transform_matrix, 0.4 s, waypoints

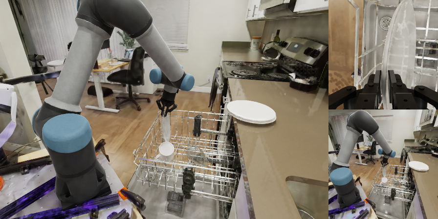R 529 267 -109, -16 16 -97, 66 -71 -23, 8. Camera -28 -493 375, 53 73 -44, 81 -59 0
matrix: 0.732 0.662 -0.160 0.529 0.681 -0.715 0.159 0.267 -0.009 -0.225 -0.974 -0.109; gripper: 0.008

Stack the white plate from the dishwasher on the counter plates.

matrix: 0.713 0.701 -0.034 0.524 0.701 -0.710 0.066 0.275 0.022 -0.071 -0.997 -0.025; gripper: 0.000
